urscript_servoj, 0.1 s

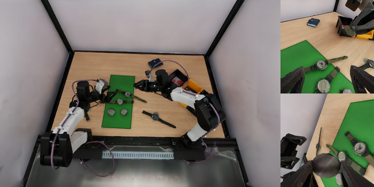R joints 33 92 52 11 -36 42, 312 17 173, 27 88 -40, 37 -48 -80, 39. L joints -2 57 25 3 46 9, 274 168 176, 57 -75 -34, -74 -65 20, 65. Camera -203 19 972, 50 -2 -87, 1 -100 3
servoj([0.5726, 1.6086, 0.9001, 0.1859, -0.6315, 0.7357]) # right
rq_move(149) # right
servoj([-0.0436, 0.9921, 0.4299, 0.0577, 0.8056, 0.1539]) # left
rq_move(76) # left

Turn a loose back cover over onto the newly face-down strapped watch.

servoj([0.6659, 1.7918, 1.2505, -0.4077, -0.3770, 0.2937]) # right
rq_move(165) # right
servoj([0.0685, 0.9947, 0.5748, -0.5434, 0.5219, 0.2075]) # left
rq_move(74) # left
